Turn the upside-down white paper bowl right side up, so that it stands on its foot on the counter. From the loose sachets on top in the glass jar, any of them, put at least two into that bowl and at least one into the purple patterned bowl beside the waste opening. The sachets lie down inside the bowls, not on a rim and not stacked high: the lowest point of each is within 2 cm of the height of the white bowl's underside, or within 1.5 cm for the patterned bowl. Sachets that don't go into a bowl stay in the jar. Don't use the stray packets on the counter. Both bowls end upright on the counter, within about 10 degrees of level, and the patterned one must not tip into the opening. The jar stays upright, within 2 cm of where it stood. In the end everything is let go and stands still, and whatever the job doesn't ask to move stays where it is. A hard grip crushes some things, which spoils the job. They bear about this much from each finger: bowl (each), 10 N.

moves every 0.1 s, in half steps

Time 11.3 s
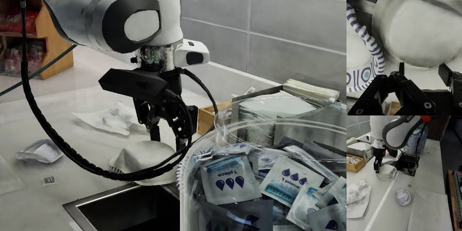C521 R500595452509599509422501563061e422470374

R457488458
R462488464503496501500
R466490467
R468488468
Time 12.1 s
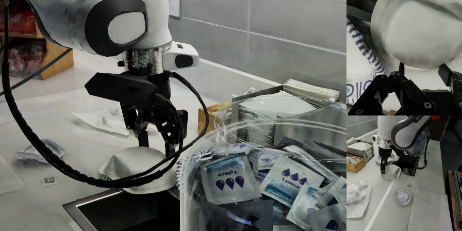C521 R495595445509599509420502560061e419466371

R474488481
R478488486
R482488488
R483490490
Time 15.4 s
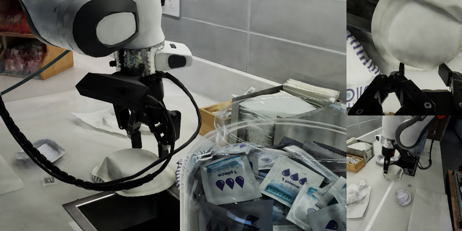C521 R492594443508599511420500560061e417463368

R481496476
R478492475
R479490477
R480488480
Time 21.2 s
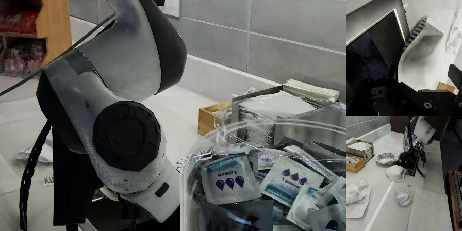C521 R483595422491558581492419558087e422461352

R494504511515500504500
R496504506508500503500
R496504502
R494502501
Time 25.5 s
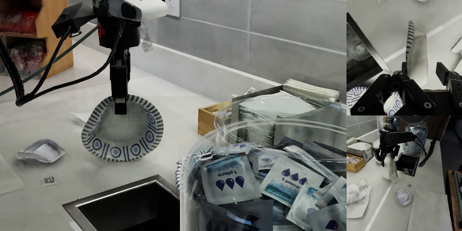C521 R479572447498600505494495600054e407456362

R526514548445500494500
R527510541445500494500
R530506533444500492500
R531508530444500492500
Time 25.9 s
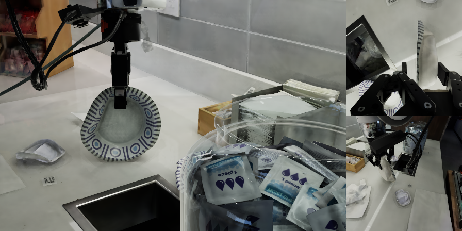C521 R478573450499597475494525597054e414465374

R531510530444500492500
R529530535448500492500
R529550540455500492500
R527546536470500491500
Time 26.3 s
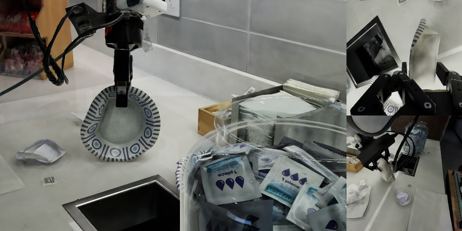C521 R478576452499588453494547588054e418476386

R525550532479498492500
R524542529486498493500
R522534525488498492500
R521526522490498493500
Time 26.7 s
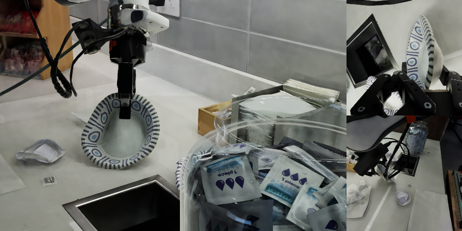C521 R480583454499585447495552585054e421484393

R516518526494498492500
R515510528497498493500
R514506531499498492500
R513504534499496494500
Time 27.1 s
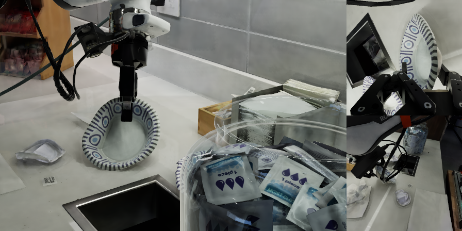C521 R480584456500585448495552585054e421487395

R510506533499496494500
R509506531499498494500
R509506525499498494500
R509506520
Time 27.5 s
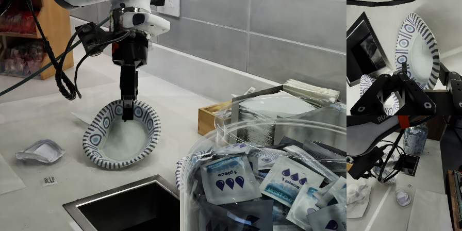C521 R480584459500586449495551586054e421489395

R507506516
R506506515
R506506515
R506506515
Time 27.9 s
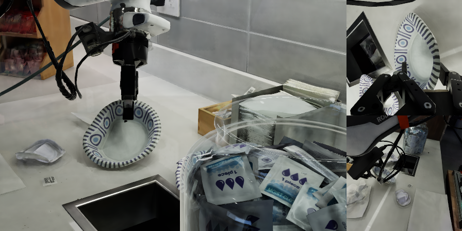C521 R480585459500586449495551586054e421489396

R508504512
R508502508
R507500501
R506498499
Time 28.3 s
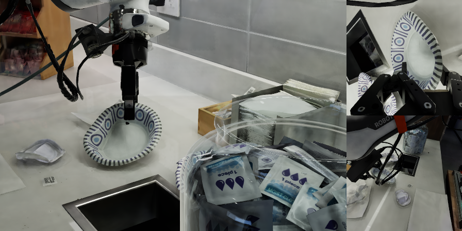C521 R481585461503585448496552585054e421491397

R503498497
hold
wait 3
R500500509
R500500520
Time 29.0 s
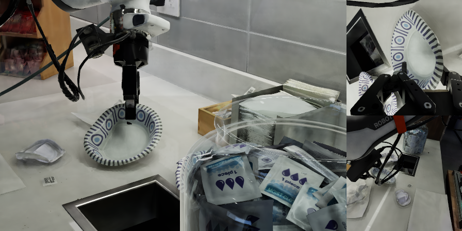C521 R482585461503585448496552585054e421491398

R502502530
R501504537
R503508540
R506510543
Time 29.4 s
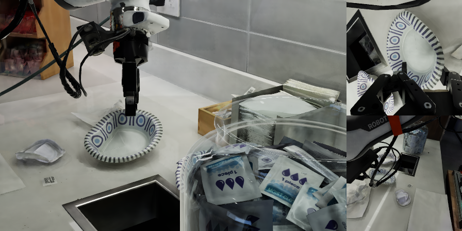C521 R481585465503585448496552585054e421496400

R508510542
R508510538
R508508534
R509508531
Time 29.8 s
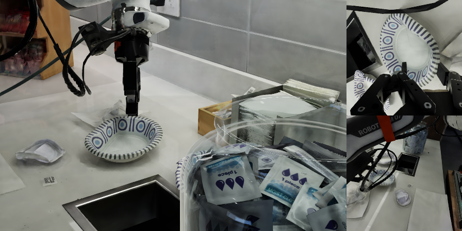C521 R481585469503585447498553585054e421503404

R509506529
R509506529502496504500
R510506526502494504500
R509506520502494504500
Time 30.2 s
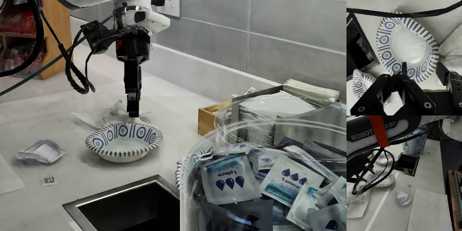C521 R482585472502585447498553585054e421510406

R507508516502494504500
R507506510
R506504508e500522504
R505504506
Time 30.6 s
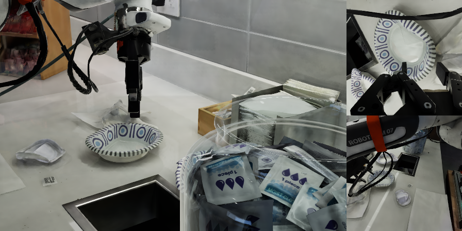C521 R482586473503585447497553585054e421515408

R504502505
R500504504
R497504503
R495504502
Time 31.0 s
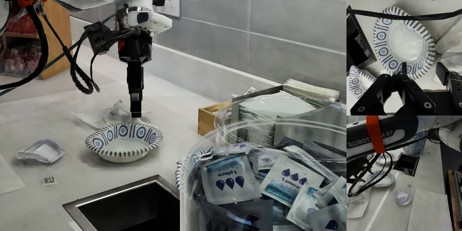C521 R483586473503585447495553585054e421516408

R496502502
hold
hold
hold
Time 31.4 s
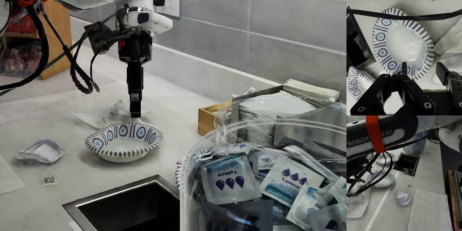C521 R483586474502585448495552585054e421515408

hold
R503470492504496498500
R503460488506494499500
R506422473511486500500
R512416444511484500500
R515418417512482501500
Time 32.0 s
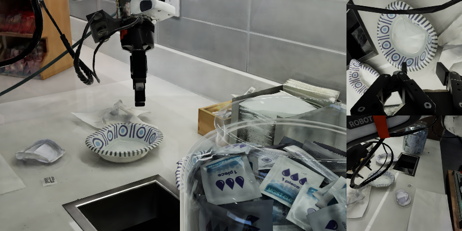C521 R486579473506588453491548587054e421504404

R512432398510482502500
R507448388507482501500
R501460384507482501500
R500464386509480500500
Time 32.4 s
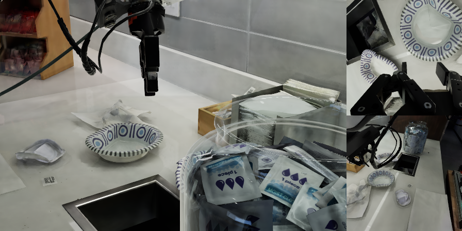C521 R492570461507590457485543589054e421485393

R490476413506484499500
R490474415505484498500
R493472416507482497500
R500468410509480496500
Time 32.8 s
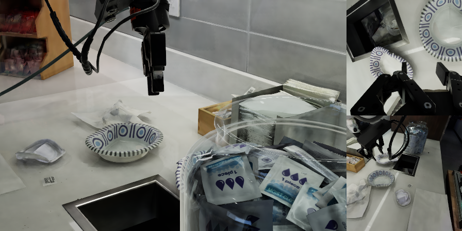C521 R495566450509591461480540589054e419474383

R497474425507484497500
R499470419507484497500
R501470419507482497500
R505468412509480496500
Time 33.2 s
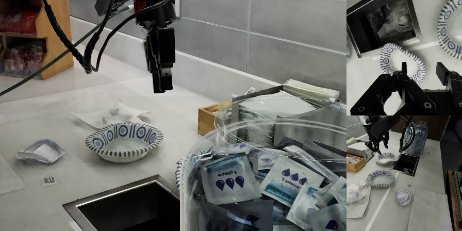C521 R498562441510593464476538590054e416467376

R499476428507484497500
R499472424509484496500
R498472422509482496500
R503468413509480496500
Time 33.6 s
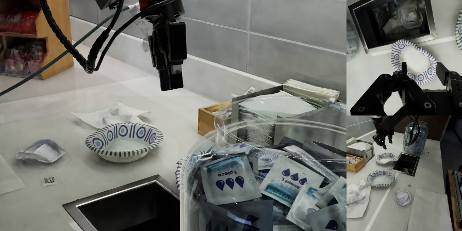C521 R502558431513594468471535589054e413462369

R496476432507484497500
R495474430510486498500
R495476430510484498500
R500472421513482499500
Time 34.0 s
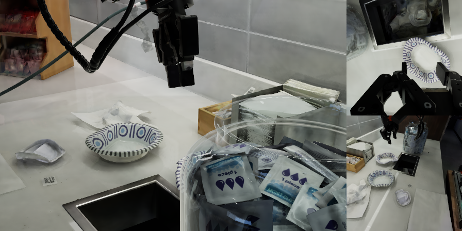C521 R507553419515595472466532589054e409457361

R494480437510486498500
R495476434510486498500
R496476432510484498500
R501472423512482497500
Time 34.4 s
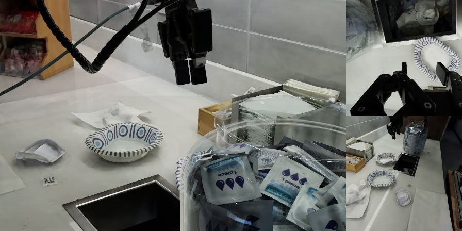C521 R510549411516596476462529588054e405454356

R495480439510486498500
R496478436510486498500
R496476436510484498500
R502474427510482498500
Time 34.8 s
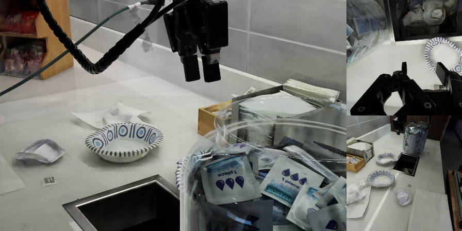C521 R514545399517597481457524587054e402452351

R496480443509484496500
R497478440509484496500
R497476440509484496500
R500470432512482497500
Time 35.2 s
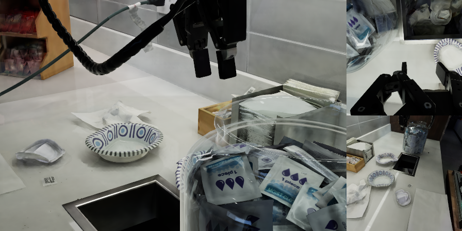C521 R517540389518597486452521585054e399451347

R497478449509486496500
R498474446509484496500
R500470445509482496500
R503464437512480497500
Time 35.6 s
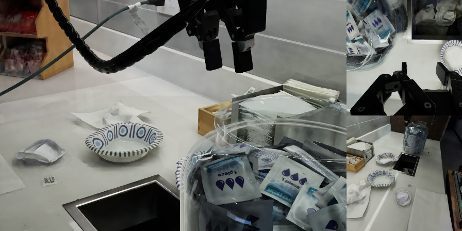C521 R520535380518598491447517583054e396450344

R499474452509486496500
R502472446509486496500
R506472445509484496500
R512470438510482498500
